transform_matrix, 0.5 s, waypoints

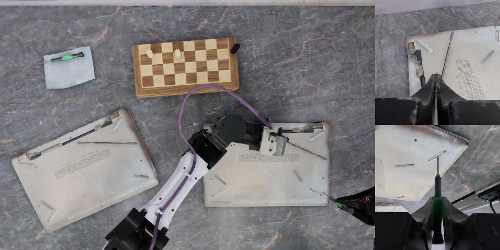R 247 -381 107, -6 27 -96, -92 -38 -5, 12. L 398 -251 59, -18 -98 -5, -98 18 -1, 0. Camera 457 5 739, -3 0 -100, 0 -100 0
right matrix: 0.378 -0.924 -0.058 0.247 -0.885 -0.379 0.272 -0.381 -0.273 -0.052 -0.961 0.107; gripper: 0.012
left matrix: -0.023 -0.984 -0.176 0.398 -0.046 0.177 -0.983 -0.251 0.999 -0.014 -0.049 0.059; gripper: 0.000

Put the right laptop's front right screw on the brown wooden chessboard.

right matrix: 0.328 -0.939 -0.100 0.242 -0.899 -0.343 0.272 -0.382 -0.290 0.001 -0.957 0.108; gripper: 0.000
left matrix: -0.012 -0.978 -0.209 0.392 -0.056 0.209 -0.976 -0.252 0.998 0.000 -0.057 0.059
